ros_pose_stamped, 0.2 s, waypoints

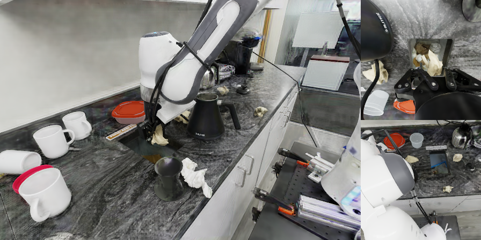R 555 252 34, 15 0 -99, -2 100 -1, 55. Camera 143 576 401, 58 -65 -50, -76 -65 -4
pose: {position: {x: 0.5553, y: 0.2516, z: 0.0340}, orientation: {x: -0.009, y: 0.997, z: -0.002, w: 0.077}}
gripper: {position: 0.0552}

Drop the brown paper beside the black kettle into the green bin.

pose: {position: {x: 0.5642, y: 0.2461, z: 0.0174}, orientation: {x: -0.007, y: 0.997, z: 0.000, w: 0.082}}
gripper: {position: 0.0154}
